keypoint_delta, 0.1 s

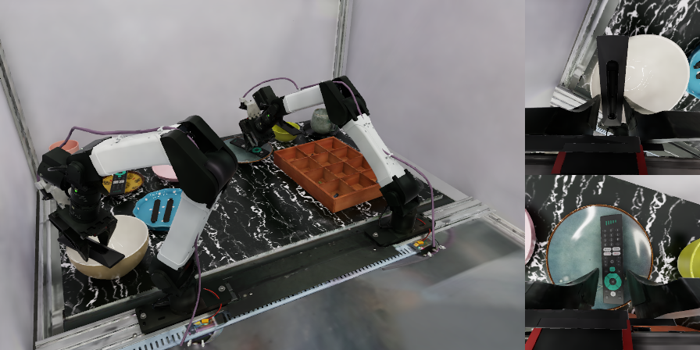R -34 663 1344, -50 70 52, 72 0 70, 54. L -382 602 704, -34 92 21, 51 0 86, 44. Camera 705, 0 51 86, 100 0 0

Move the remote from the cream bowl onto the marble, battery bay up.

R510476488505500503498500496 L498472501492501487507500514
